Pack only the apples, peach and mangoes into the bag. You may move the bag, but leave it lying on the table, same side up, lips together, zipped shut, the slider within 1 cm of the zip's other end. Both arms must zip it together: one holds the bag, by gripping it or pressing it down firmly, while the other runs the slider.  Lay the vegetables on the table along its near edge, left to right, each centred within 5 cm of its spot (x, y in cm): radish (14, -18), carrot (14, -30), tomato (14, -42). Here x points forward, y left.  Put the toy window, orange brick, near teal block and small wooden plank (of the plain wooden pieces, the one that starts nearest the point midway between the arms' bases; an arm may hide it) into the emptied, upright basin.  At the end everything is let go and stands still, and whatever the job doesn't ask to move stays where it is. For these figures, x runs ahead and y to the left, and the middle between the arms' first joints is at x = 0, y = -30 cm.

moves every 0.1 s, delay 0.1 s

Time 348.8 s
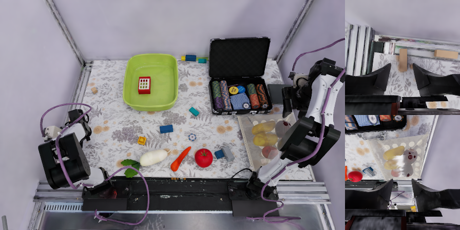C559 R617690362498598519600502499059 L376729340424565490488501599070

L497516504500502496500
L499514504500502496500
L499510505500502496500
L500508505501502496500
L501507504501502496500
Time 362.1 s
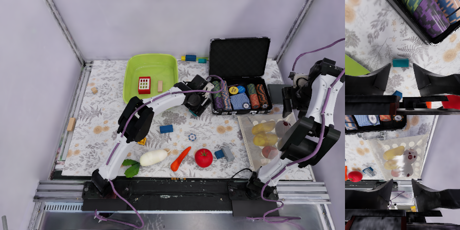C559 R617690362498598519600502499059 L525731395536587534571499429071

L497510501500497501500
L496509500
L498506500
L499502500
hold
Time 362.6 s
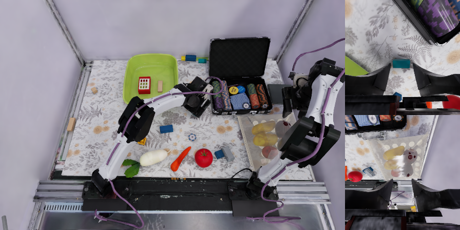C559 R617690362498598519600502499059 L524734395534587535573499431071

L501498501
hold
hold
L500499500500501500465
L500499500500501500465
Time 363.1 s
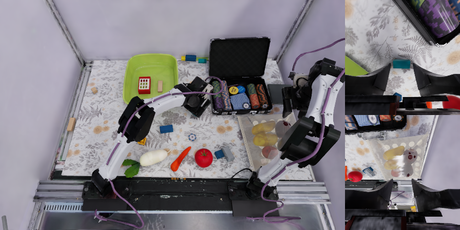C559 R617690362498598519600502499059 L524734395534587536573499432067

L500498500500500500474
L500499500500500500487
L500499500500500500487
L500499500500500500487
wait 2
L499492498
L497485497
L493466495
L489447493500499500490
L483424496500496500490
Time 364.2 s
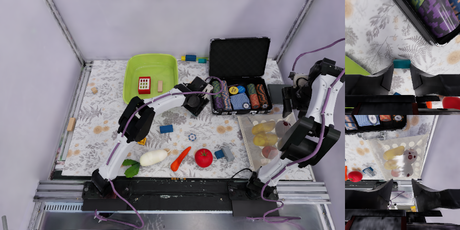C559 R617690362498598519600502499059 L523734394533588535573499432050

L481401503502493498490
L472391514504487496490
L460394517504482496490
L437421523502473499490
L422446527500467501490
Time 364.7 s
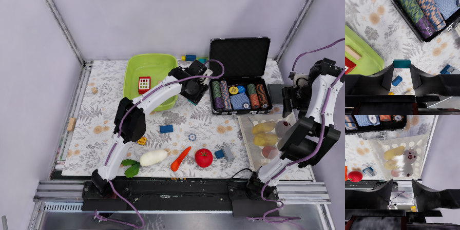C559 R617690362498598519600502499059 L519707397532586539579499438050

L414469530499463502490
L414478532499461501490
L418490531500461500490
L422499529501462500490
L440519520502470500490
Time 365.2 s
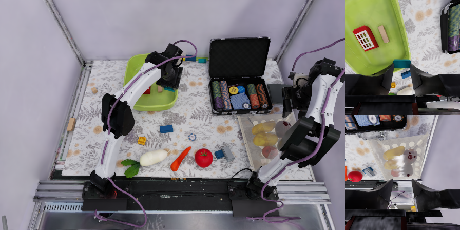C559 R617690362498598519600502499059 L490702409510588546597500477050

L460532516504478499490
L481541512507487497490
L496543513509493496490
L503531517511496495490
L505518522512497495490
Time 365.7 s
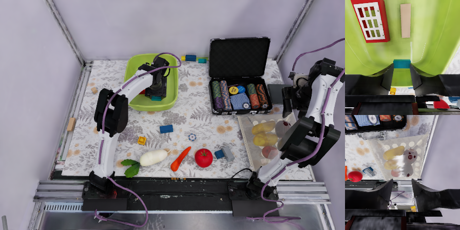C559 R617690362498598519600502499059 L475724409497591540600504498050

L505513524511497495490
L502519522508498497490
L499518514505498498490
L496516509502498500490
L495509504
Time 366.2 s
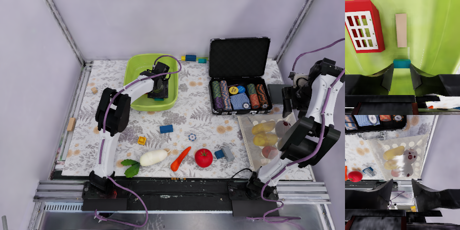C559 R617690362498598519600502499059 L477731415501588548600500499050

L496502505
L496501504
L496501504
L496502503
L496502501
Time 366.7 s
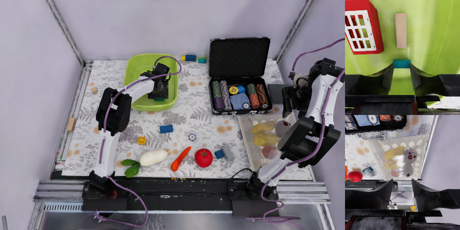C559 R617690362498598519600502499059 L477732415501587549600500499050

L496502501
L496502500
L497502499
L499502498
L500502498
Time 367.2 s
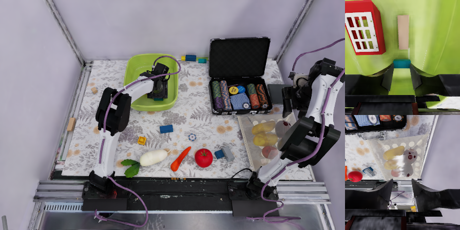C559 R617690362498598519600502499059 L476732416500587550600500500050

hold
hold
hold
L501500500500500500518
L501499500500500500518
L501499500500500500516
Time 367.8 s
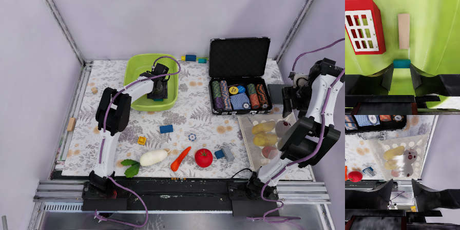C559 R617690362498598519600502499059 L476732416499587549600501500058

hold
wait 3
L500492499
L500484497
L498464490
L497444485
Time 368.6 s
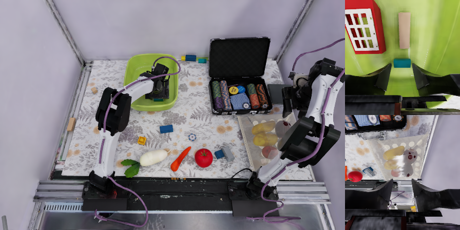C559 R617690362498598519600502499059 L476732415499588548600501501067

L494421476
L493399470505500497500
L490393458507501496500
L488399447506503497500
L482429432503506498500
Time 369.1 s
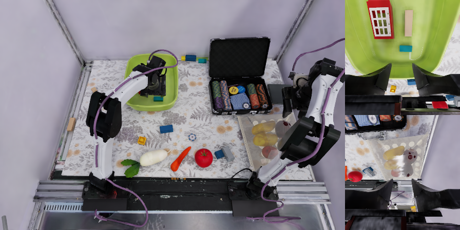C559 R617690362498598519600502499059 L473711406499587548600501501067

L475462418498508501500
L471498411495510503500
L474514413495512502500
L479525420498514500500
L484529428500515498500
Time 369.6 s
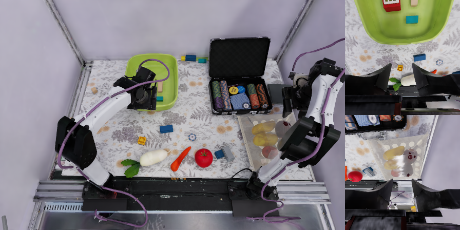C559 R617690362498598519600502499059 L463702376500589546600503495067

L488531435502516496500
L491533438502516495500
L498521460503513495500
L505508481503509495500
L510497499503506495500
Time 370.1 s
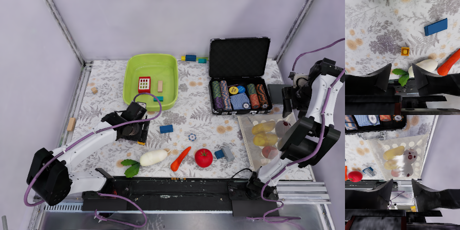C559 R617690362498598519600502499059 L455715350505590544598503482067

L510497503502505496500
L508498500501505497500
L507498499500505497500
L506499498500504498500
L504499498500503498500
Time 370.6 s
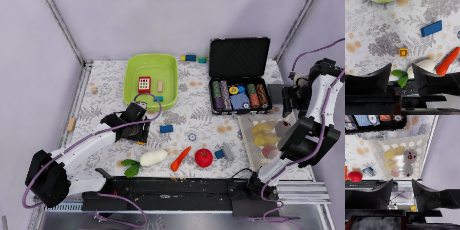C559 R617690362498598519600502499059 L457715351509589546598501479067

L502499498
hold
hold
hold
hold
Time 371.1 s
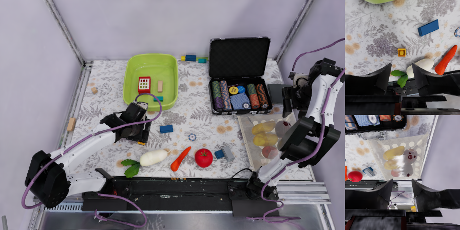C559 R617690362498598519600502499059 L458714351511588545597499477067

hold
hold
hold
L500515502500500501489
L501528504500500501489
L501535506500500501491
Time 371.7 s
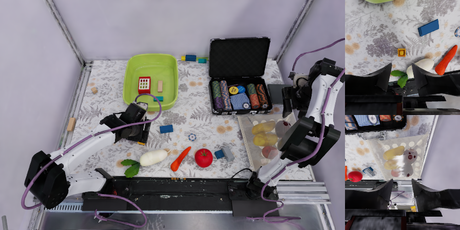C559 R617690362498598519600502499059 L458716350511588545597499477061

L503533509
L505526512
L506520514503500498500
L504513512
L503511510
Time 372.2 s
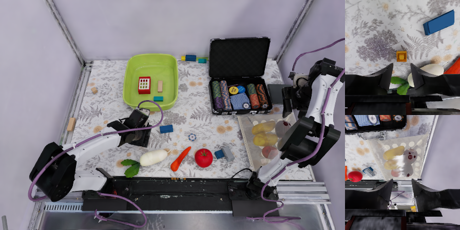C559 R617690362498598519600502499059 L458727351511589544597500476056

L503510508
L502512507
L500513506
L500513506
L500512506
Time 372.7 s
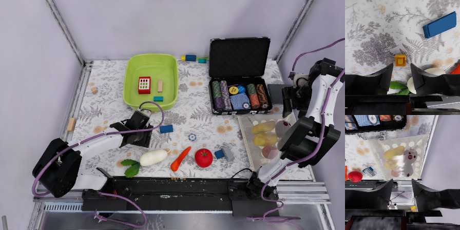C559 R617690362498598519600502499059 L459731352512588546597500475056

L500510505
L499508504
L499505504
L498504503
L498504503
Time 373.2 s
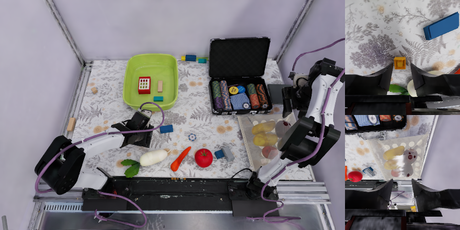C559 R617690362498598519600502499059 L460733353512588546597499475056

L497504502
L498504501
L499502501
hold
hold
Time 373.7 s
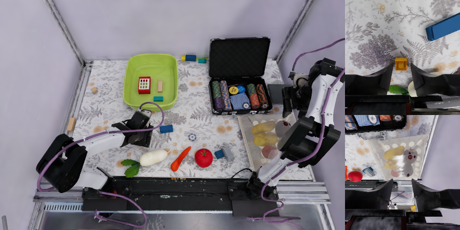C559 R617690362498598519600502499059 L459734354511588546597500476056

hold
L500499500500500500461
L500499500500500500461
L500499500500500500472
L500499500500500500487
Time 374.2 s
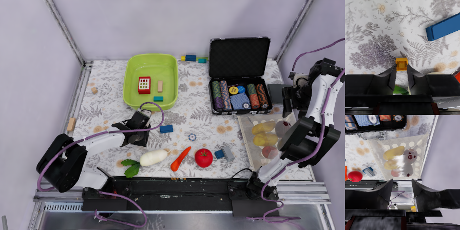C559 R617690362498598519600502499059 L459734354512588546597500476031

L500499500500500500487
L500499500500500500487
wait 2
L500492498
L499485497
L498465497
L499445500501499500490
L502428515
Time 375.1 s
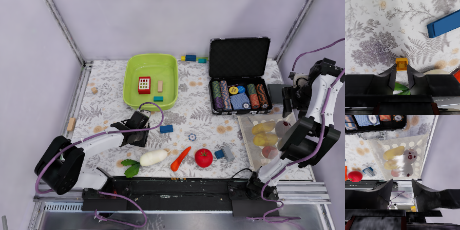C559 R617690362498598519600502499059 L458730353511589544597500476031

L500423525501497500490
L496432535498496502490
L494442540495495503490
L495462549493494504490
L497475556493494504490
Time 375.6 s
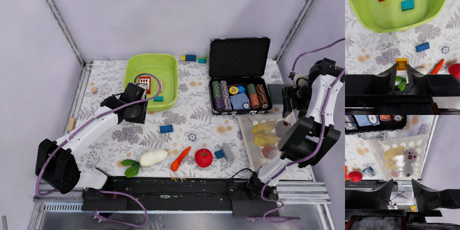C559 R617690362498598519600502499059 L460702369511586550598498482031

L499487564495492503490
L501494568496492502490
L502502571498491501490
L502507572499490500490
L502525558499492500490
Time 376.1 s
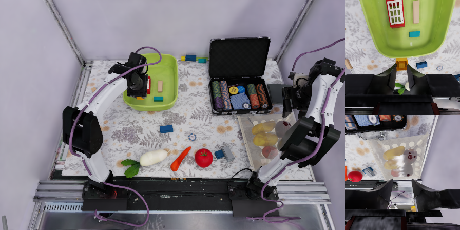C559 R617690362498598519600502499059 L459699397503588547600500493031

L501541544499493500490
L501556525500495500490
L503561520502496499490
L503556516503497499490
L503547516504497499490
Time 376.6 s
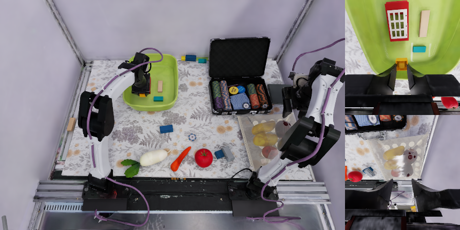C559 R617690362498598519600502499059 L458717409500590543600501498031

L503538518505497498490
L502533517505497498490
L501522514505497498490
L501514510503497499490
L501506506503498499490
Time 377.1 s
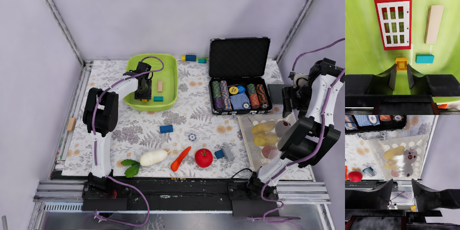C559 R617690362498598519600502499059 L459731413500590544600501498031

L501502505502498499490
L501502503
L500503502
L500503501
L500503500
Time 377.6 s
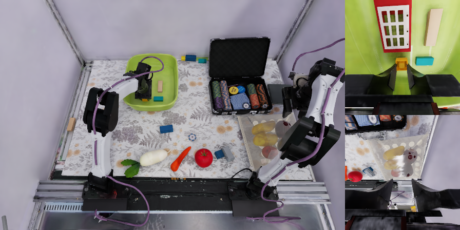C559 R617690362498598519600502499059 L459731414501589546600500499031

L499503499
L499503499
L499502499
L499501499
hold
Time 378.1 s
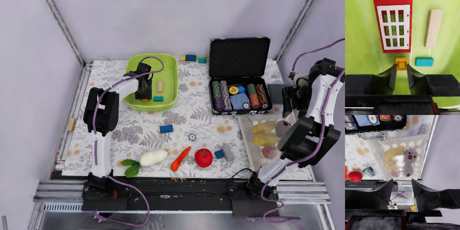C559 R617690362498598519600502499059 L459732414501589546600499500031

hold
hold
L499500500500500501519
L499500500500500501519
L500500499500500500517
L500500499
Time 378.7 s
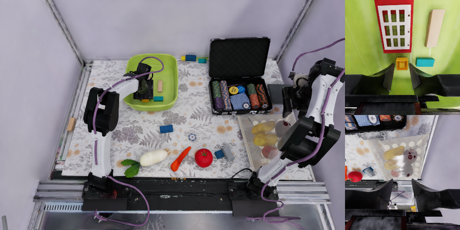C559 R617690362498598519600502499059 L459732415500589546600500501048

hold
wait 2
L501491499
L500483497
L500463494
L500443492
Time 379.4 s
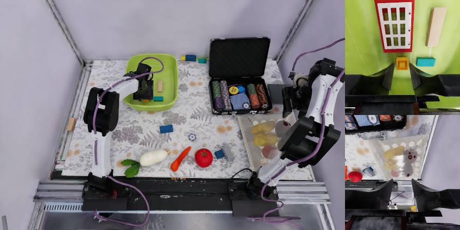C559 R617690362498598519600502499059 L458733414499589545600500501049

L500417492
L501394495506500498500
L489395479506501498500
L477409458504503499500
L463439435501504500500
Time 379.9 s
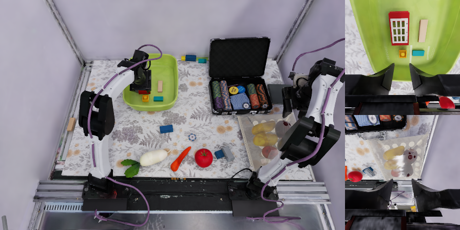C559 R617690362498598519600502499059 L458709412500588547600500501049

L456461424499507501500
L453476422498508500500
L456480427499509500500
L460479430501511499500
L461480429501512499500
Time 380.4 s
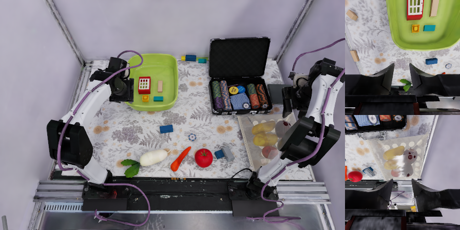C559 R617690362498598519600502499059 L441696384500588547600501499049

L475484450501511498500
L490490470500509499500
L503497489498508499500
L507504495496507499500
L507504495497506499500
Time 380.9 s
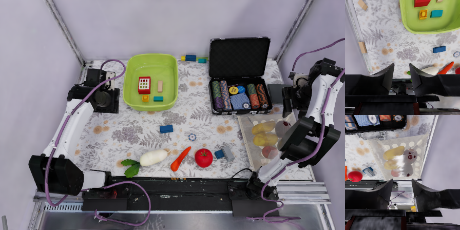C559 R617690362498598519600502499059 L431690370501587550600501495049

L507502496498505498500
L506500496499504499500
L504500497499503499500
L502500498
hold
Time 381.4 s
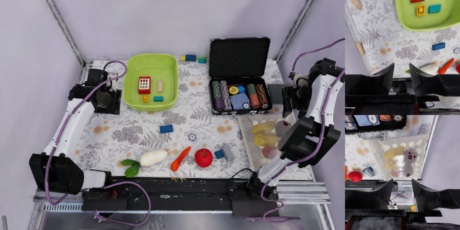C559 R617690362498598519600502499059 L433691369505588548599500490049

hold
hold
hold
hold
hold
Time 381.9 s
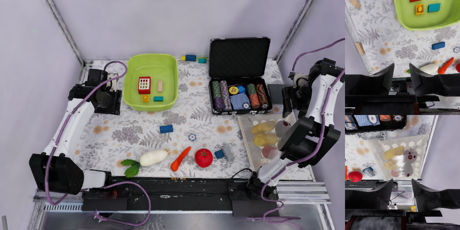C559 R617690362498598519600502499059 L433691369505588547599500489049

hold
hold
hold
hold
hold
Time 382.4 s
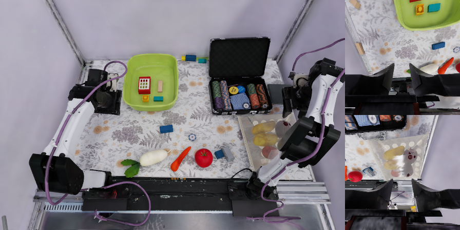C559 R617690362498598519600502499059 L433691369505588547599500489049

hold
hold
hold
hold
hold
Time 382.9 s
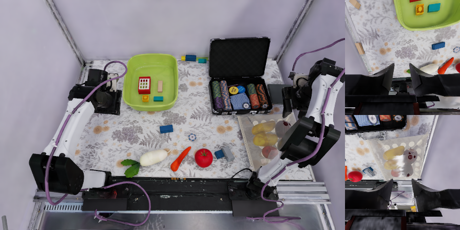C559 R617690362498598519600502499059 L433691369505588547599500489049

done
